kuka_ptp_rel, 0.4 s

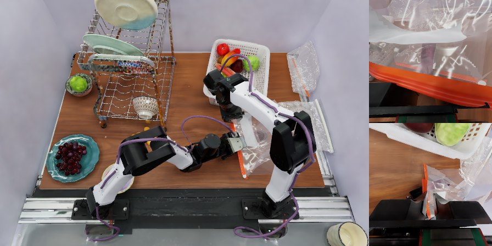R joints 31 104 86 -67 26 25, 311 -189 127, 30 -33 -90, 4 -93 36, 16. L joints -65 130 63 53 0 15, 252 -207 33, 42 -87 -24, -90 -36 -25, 26. Camera -171 13 954, 49 -1 -87, 0 -100 1

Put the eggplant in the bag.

R: PTP_REL {A1 -0.14, A2 0.11, A3 0.19, A4 -0.23, A5 -0.17, A6 -0.15}
R: GRIP(0.0)
L: PTP_REL {A1 0.03, A2 0.12, A3 -0.01, A4 0.20, A5 0.11, A6 -0.04}
L: GRIP(0.0)
